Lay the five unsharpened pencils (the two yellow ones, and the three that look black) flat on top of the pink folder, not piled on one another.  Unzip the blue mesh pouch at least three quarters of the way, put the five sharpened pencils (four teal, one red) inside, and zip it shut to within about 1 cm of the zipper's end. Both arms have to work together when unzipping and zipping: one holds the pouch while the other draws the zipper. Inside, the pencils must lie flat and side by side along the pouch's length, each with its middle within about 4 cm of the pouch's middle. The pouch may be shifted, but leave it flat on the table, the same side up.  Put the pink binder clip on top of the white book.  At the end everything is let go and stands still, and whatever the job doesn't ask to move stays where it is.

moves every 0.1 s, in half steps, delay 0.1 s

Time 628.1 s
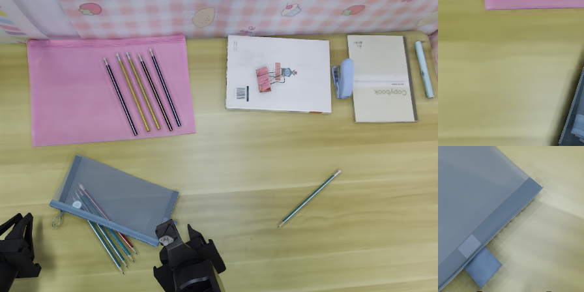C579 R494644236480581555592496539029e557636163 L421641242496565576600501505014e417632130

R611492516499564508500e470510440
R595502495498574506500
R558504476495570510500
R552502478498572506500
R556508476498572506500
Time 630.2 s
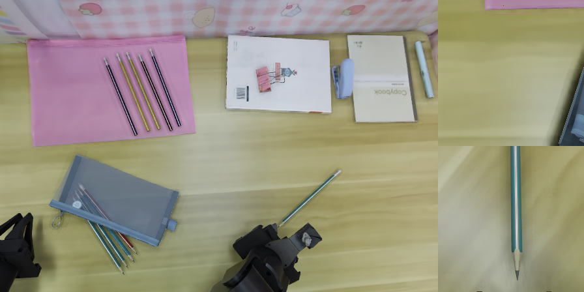C579 R537646234545581538564500423029e529636150 L421641242496565576600501505014e418632130

hold
R517512511
R532520522
R550526530500498498500
R550528530
R535526517
R515524509
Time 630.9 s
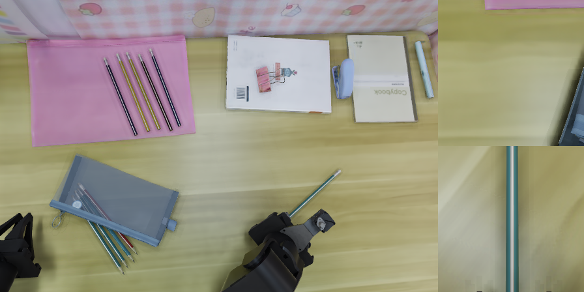C579 R546652239545581538565500424029e537637153 L421641242496565576600501505014e418632130

R500528502
R502526500
R500516498
R498508498e514500501
R498508498e514500503
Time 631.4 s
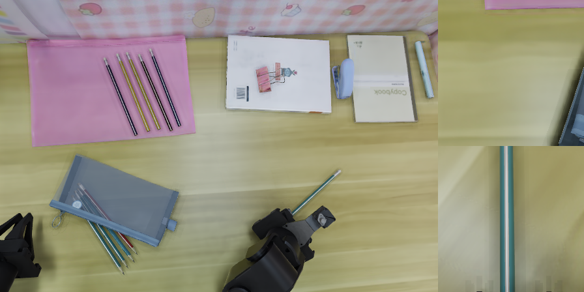C579 R547656240545581538564501423029e540637154 L421641242496565576600501505014e418632130

R500508498
R498508496
R498508496
R498506498
R498506498
R498506498
R498506498
R498506498
R498506498
R498506498
R498506498498498500495
R498506498498498500495
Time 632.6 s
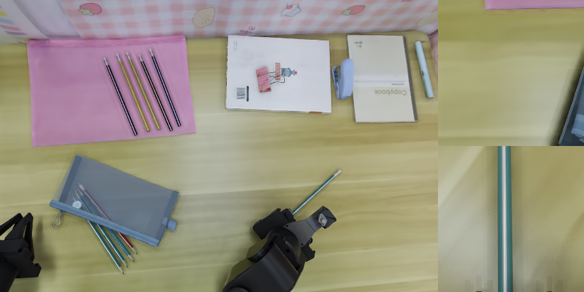C579 R548656240546580538564501423029e541637155 L421641242496565576600501505014e418632130

R498506498498498500492
R496506498498500500492
R496506498498500500492
R494504498498498500492
R494504496498498502493
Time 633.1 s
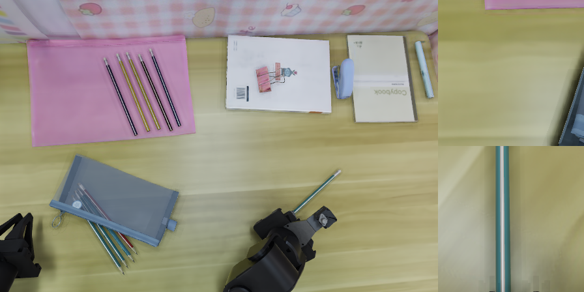C579 R548656240546580539564500423016e542637155 L421641242496565576600501505014e418632130

R494502496498500502494
R494500496498500502495
R494500496498500502495
R496500496500500500495
R494500498500500500495
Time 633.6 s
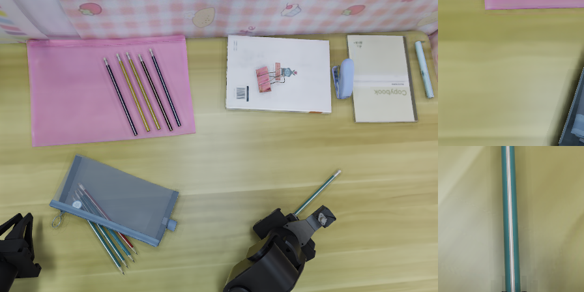C579 R548656240546580538564500423006e542637155 L421641242496565576600501505014e418632130

R494500496500500502495
R496480496502500500506
R496460496
R492420495515496487500
R482388497530492476500
R434422471525464486500
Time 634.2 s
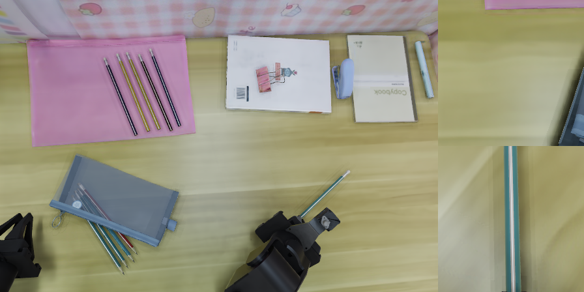C579 R549647239552575541566496425006e542637153 L421641242496565576600501505014e418632130

R397464451514442495500
R395488432509434493500
R406484437509434491500
R402482441509432493500
R400482441510434497500
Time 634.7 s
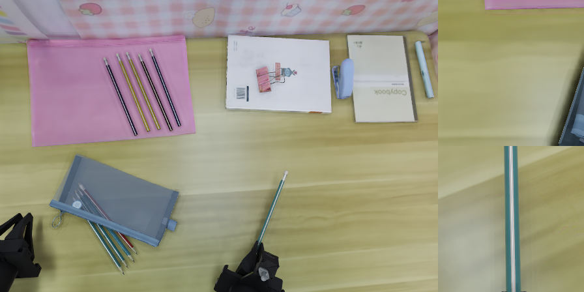C579 R524643227528566569594493468006e551636139 L421641242496565576600501505014e418632130

R402482439508434495500
R400484439506434494500
R400484439508434495500
R400486439508434495500e535494511
R400486439506434496500e527496520
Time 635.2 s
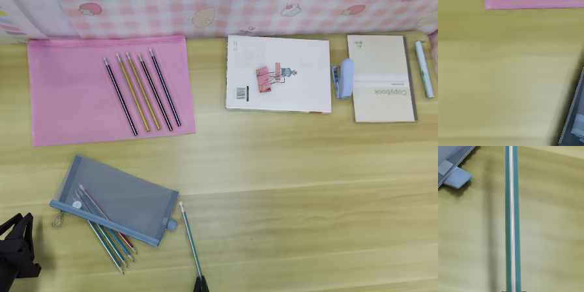C579 R497643212487563577595485528006e565634137 L421641242496565576600501505014e418632130

R402484441506436496500
R409492459501454492500
R413498482493472487500
R415514506483500485500
R422516524479522482500
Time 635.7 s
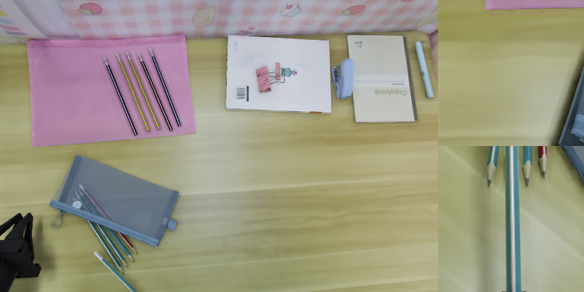C579 R476648200466572561573479565006e563635144 L421641242496565576600501505014e418632130

R437512536485520489500
R455504545494510498500
R474500550500506498500
R472498550e460500527
R461490547
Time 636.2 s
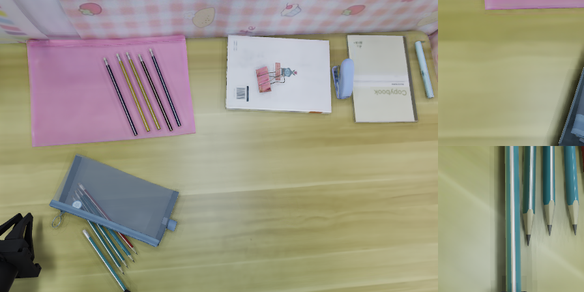C579 R464653206479581555576478561006e543637149 L421641242496565576600501505014e418632130

R465490548
R469490546
R471490544
R480486529
R489484515e488498521
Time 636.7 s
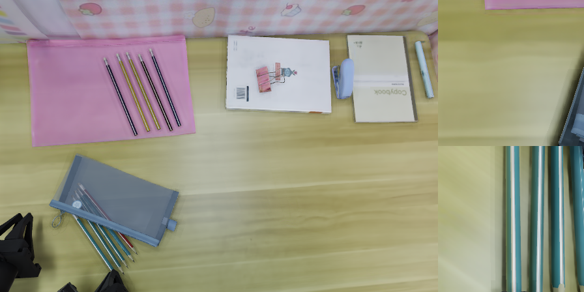C579 R457655214479581555577478560006e536637155 L421641242496565576600501505014e418632130

R493482510e493498514
R493482512
R494484506
R496484506
R496486506
R496488506
R496490504
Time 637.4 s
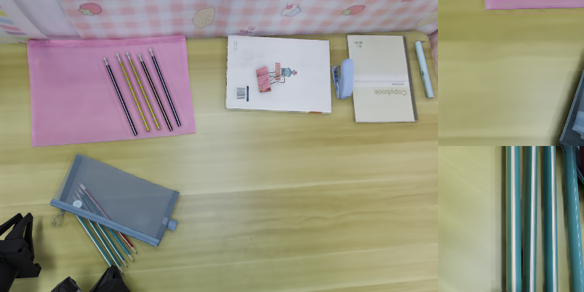C579 R457654216479580556578479559006e535637157 L421641242496565576600501505014e418632130

R496492502
R496494500
R496494500
R496496500
hold
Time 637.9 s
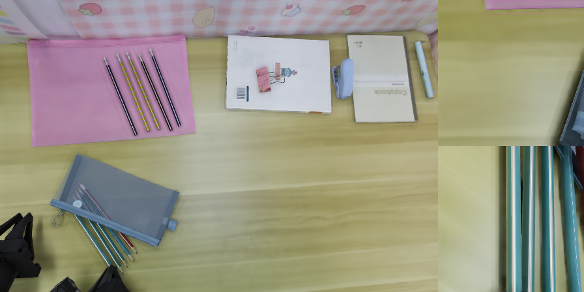C579 R457653216479580556578479559006e535637157 L421641242496565576600501505014e418632130

hold
hold
R498500502498504498500
R496500504498506498500
R496500506
R504508502
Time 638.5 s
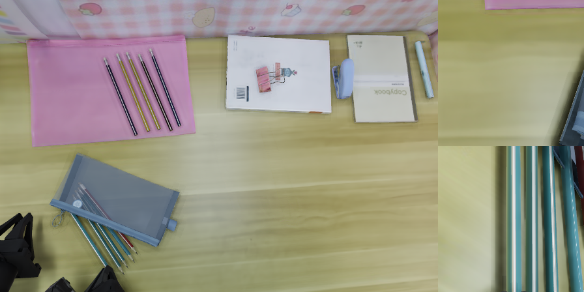C579 R455652216479580556579480558006e533637157 L421641242496565576600501505014e418632130

R508510503
R508510503
R506508502
R506506500
R504504500
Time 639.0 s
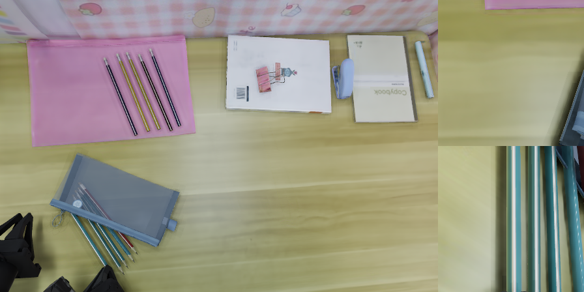C579 R455652216479580556579480558006e533636157 L421641242496565576600501505014e418632130

R504502500
hold
R502502500500500500514 L500500500500500498540
R500500500500500500508 L500498500500500498540
L500500500500498500538
L502500502502500500518
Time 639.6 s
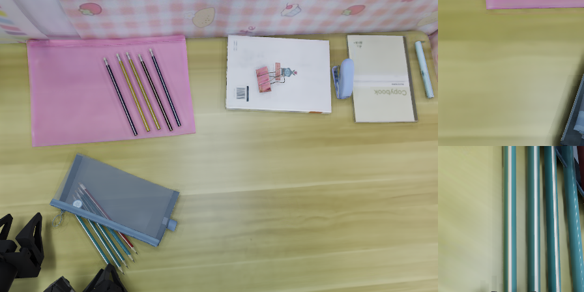C579 R455652216480580556579480558015e533636157 L421641242496565576600501505053e418632130

L502500502502500500507
hold
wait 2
R502482500
R504462500
R529434508502500506526
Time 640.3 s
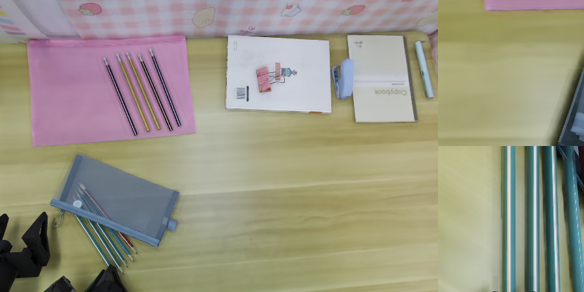C579 R456652216481582555579479558014e534637157 L421641242496565576600500505064e418632130

R557418514501498510526
R599438517497498516516
R629468523495498518500
R643482524495498514500
R639480520493498514500
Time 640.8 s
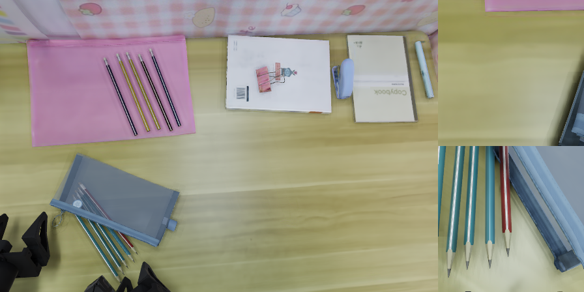C579 R475641217471583548577490563039e550636160 L421641242495565576600501505064e418632130

R614484528497486516500e636470502
R597496539503476518500e641456514
R558518556511464515500
R525534570517452511500
R508542561510462507500
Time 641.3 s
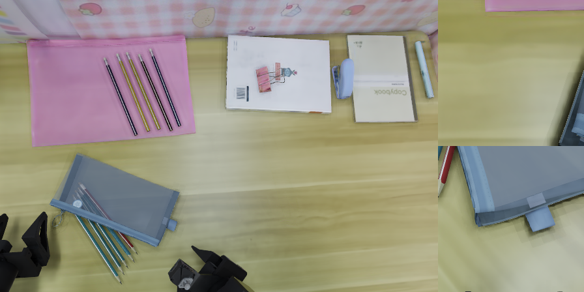C579 R493640225444574538557502582039e582628165 L421641242495565576600501506064e418632130

R515542547506476500500
R507526517500488502500
R512518505
R504506496
R502504496
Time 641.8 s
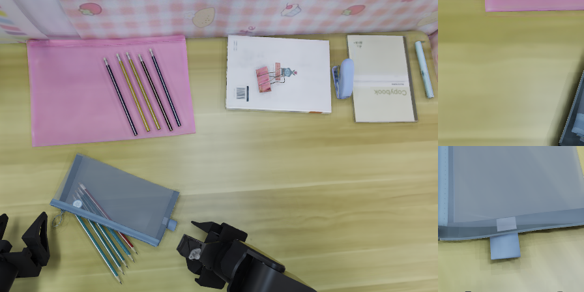C579 R494646233436570532544499590039e589623174 L421641242495565576600501506064e418632130

R502504496
R504504496
R502504496
R502504498
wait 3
L504500498498502500500e498500500
L510504497498510500500e498500498
L520510495500518500500e501498492
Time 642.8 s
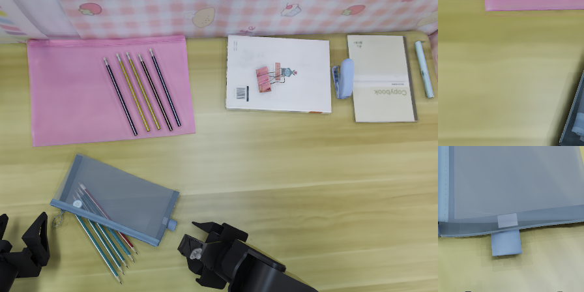C579 R494646233436570531544500590039e589622174 L422641242496565576600501504064e418632130

L525514492500522500500e501498490
L531524484496528500500e499496484
L536532476494534498500e499496480
L536530471496536498500e500496478
L537530465498536498500e500494476
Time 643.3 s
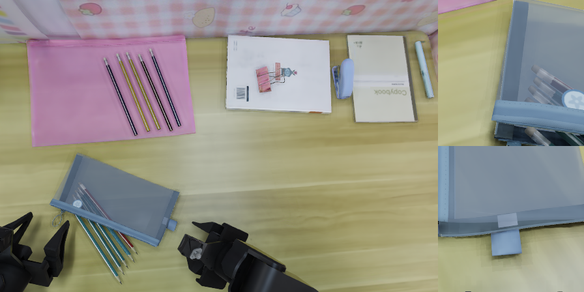C579 R494646233436570531544500590039e589622174 L432643240518564575597503475064e418632128

L541528457498538496500e500494474
L539526453498538494500e500494476
L533520452500536494500e500494478
L528518452500532494500e499494480
L521514453500528494500e499494480
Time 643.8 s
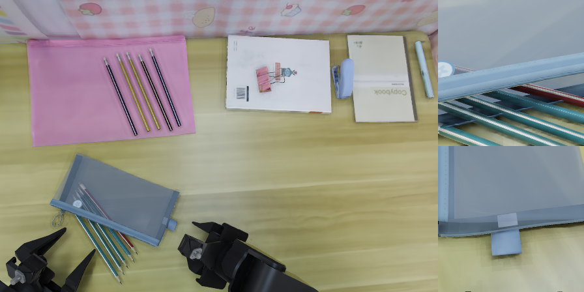C579 R494646233436570531544500590039e589622174 L445646229546561565581502441064e419631124

L515512459500522494500e497494482
L506510468500516496500e497496486
L502508478498510498500e497496490
L495506490e496496494
L494506494
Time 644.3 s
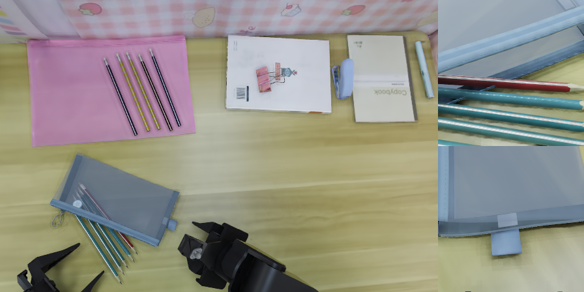C579 R494646233436570531544500590039e589622174 L449646222559557557569501428064e419630121

L492508495
L492506493
L492508493
L496506496
L498504498
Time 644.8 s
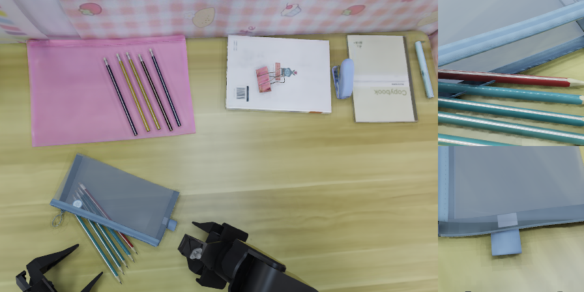C579 R494646233436570531544500590039e589622174 L449647222559558557570500428064e418630121

hold
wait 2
R484510497 L501512492500508500500
R468522494 L499524484500516500500
R458528493 L497534484498514502500
R446526492 L501534488498512502500
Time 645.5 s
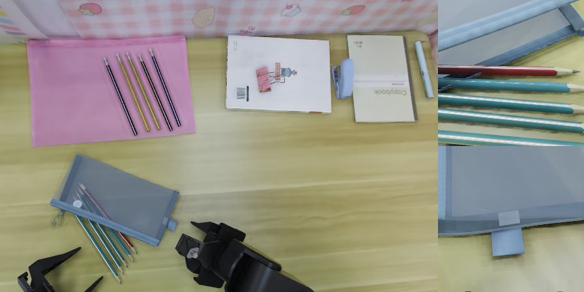C579 R492649233437571532544499590039e588623175 L448649219563557553564500423064e416629121

R458522495 L512526499498506498500
R472520496 L511522509
R480516501 L513510509
R480516501 L511500511
R482508501 L509496511
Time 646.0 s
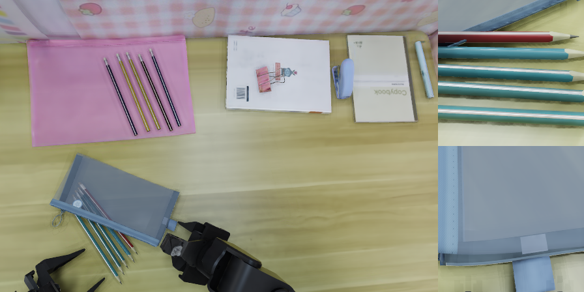C579 R487654232436571531544500590039e583626175 L448655218564558550562499421064e415629121

R486502499 L509496511
R486496499500500502495 L509496511
R486496499500500502495 L509496511
R486496499502498502492 L507496509
R488496499502498502492 L506498502
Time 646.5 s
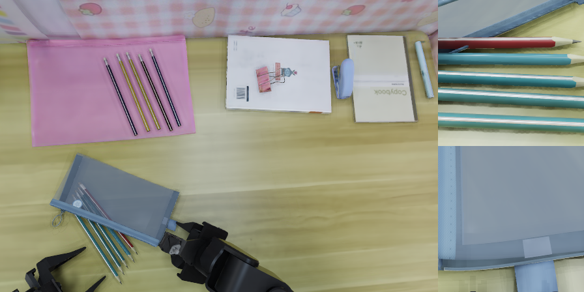C579 R486655232436571531544500590033e582626175 L449655219564558550561500421064e415629122

R492496499500500500492 L504500502
R494498500500500500492
R494496502502500502492
R500498500500500500492
R500500500500500500492
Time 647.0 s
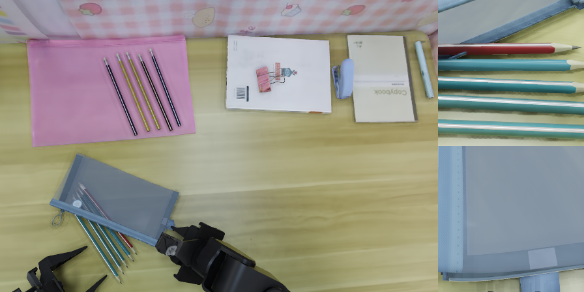C579 R484655232436570531544500590017e581626175 L449655219565558550561500421064e416630122

R500498500500500500494
R500500500500500500495
R500498500500500500495
R500500500500500500495
hold
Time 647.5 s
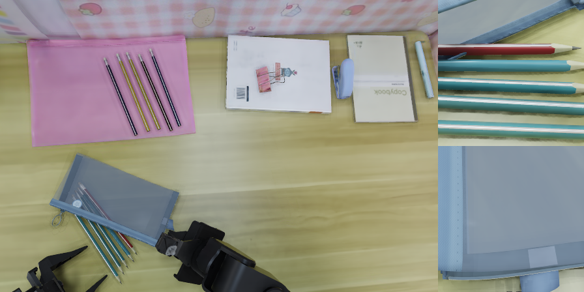C579 R485655232436570531544500590001e581626175 L449655219565558550561500421064e416630122

hold
hold
R500498500
R500496500
R500496500
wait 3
L510500507
L519500515
L518496523502494498500
L510498527502488498500
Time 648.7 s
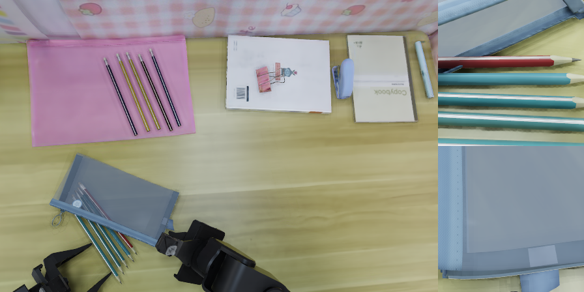C579 R485655232436571531544500590000e581626175 L452655221564558550562500421065e418631124

L506498525502484498500
L506496527502484498500
L504496526502484498500
L502496526504484500500
L499496514502490500500
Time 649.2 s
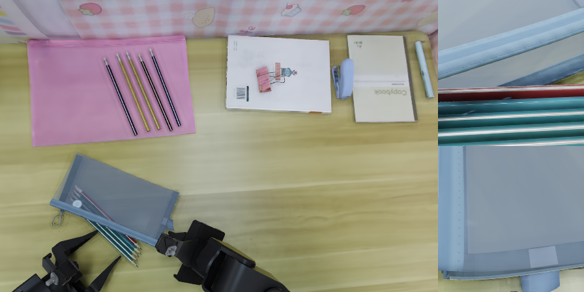C579 R485655232436570531544500590000e581626175 L454655228559556559571500430065e426633126

L499494512502490498500
L495496516502488500500
L499496516502488500500
L497494510502494500500
L495496508502494500500
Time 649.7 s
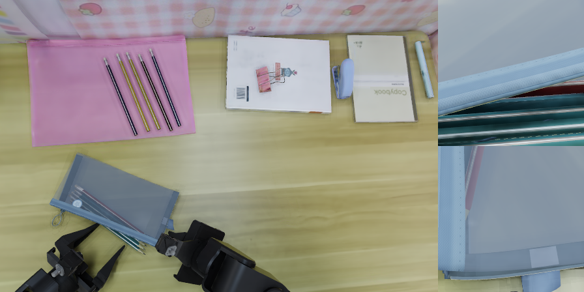C579 R484655232436570531544500590000e581626175 L456655232554554564576500435065e432635127

L495496514502492500500
L497496516502490498500
L497496512502492498500
L494498504
L492498501e490498497
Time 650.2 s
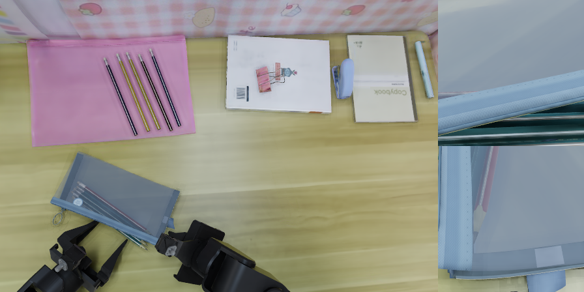C579 R485655232436570531544500590000e581626175 L456655234552553567579500439065e434635127

L490498501e490498497
L494498498
L496498498
L494500498
L496500498
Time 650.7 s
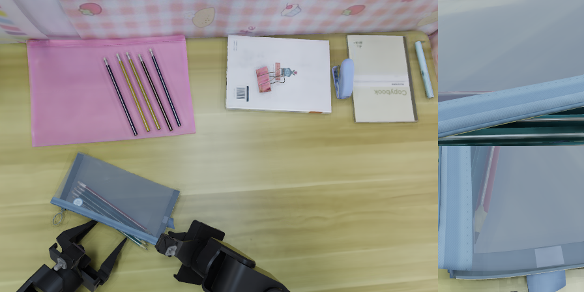C579 R485655232436570531544500590000e581626175 L456655235551553568580500441065e435635127

L496500498
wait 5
R504488500500500500540
R506476498500500500540
R501478508500502502530
R503488520502502502510
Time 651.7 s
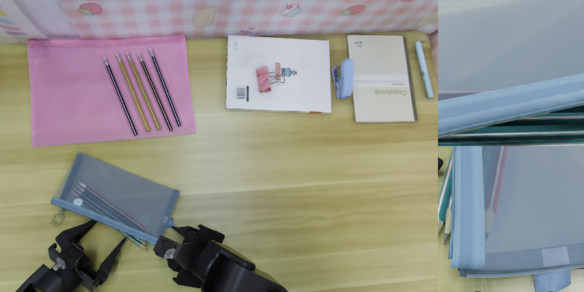C579 R484653231436571530543500590034e581626175 L456655235550553568580500441065e434635127

R506498529502504500500
R506502530
R505506520
R503504512
R501510508
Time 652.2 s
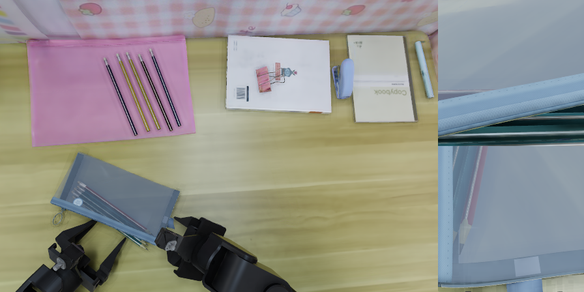C579 R485652235437571532544499590039e581626177 L456655235550553568580500441065e434635127

R499516508
R497522508
R494522506
R494514504
R496506504
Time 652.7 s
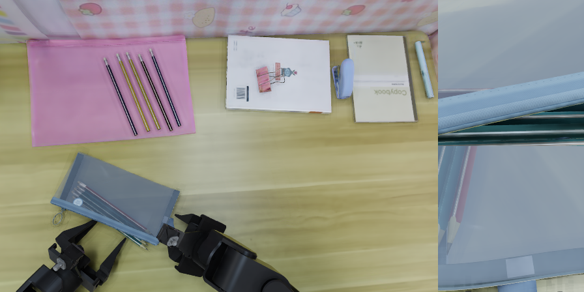C579 R485655236436570532545500589039e581626177 L456655235550553568580500441065e434635127

R496502504500502500495
R496502504500502500495
R494502502500500500492
R496504502498500500492
R498504502498502500492
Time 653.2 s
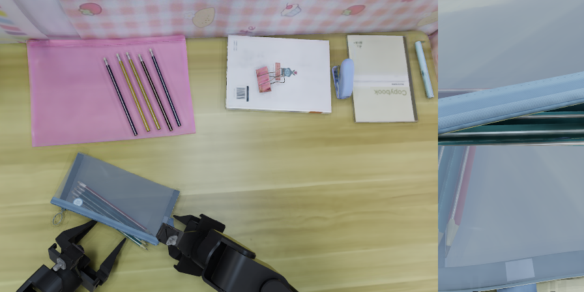C579 R485655236437570532545500589030e580626177 L456655235550553568580500441065e434635127

R498502502500500500492
R498500500500500500492
R502500502500500500492
R500500502500500500492
R500500502500500500494
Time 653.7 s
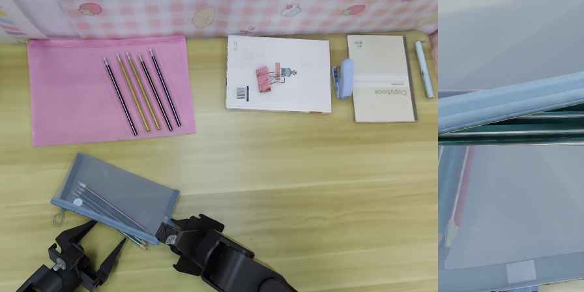C579 R484655236437570532545501589014e580626177 L456655235550553568580500441065e434635127

R500500500500500500495
R500500500500500500495
R500500500500500500495
hold
hold
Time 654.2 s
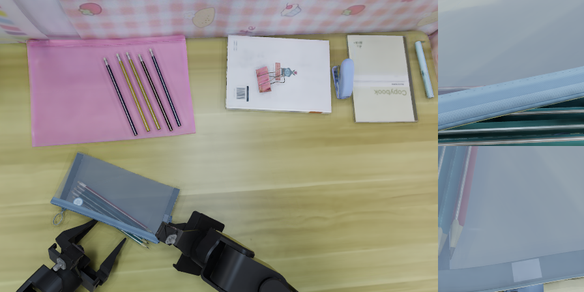C579 R484656236437571532546501589000e580626177 L456655235550553568580500441065e434635127

hold
R500498500
R500496500
R500496500
R498496498
R498496498
R500496500
hold
R500502500
R500506498
R500508500
R500510500
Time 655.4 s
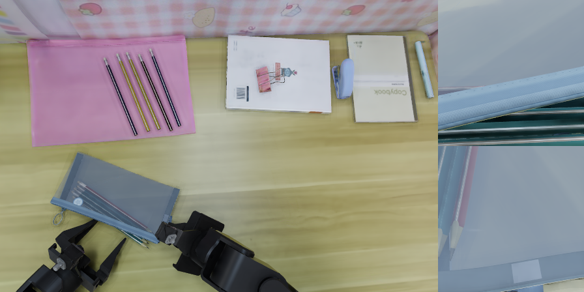C579 R484655236437570532545501589000e580626177 L456655235550553568580500441065e434635127

R502510500
R502508500
R502508500
R502508500
R502508498
R502508498
R502506500
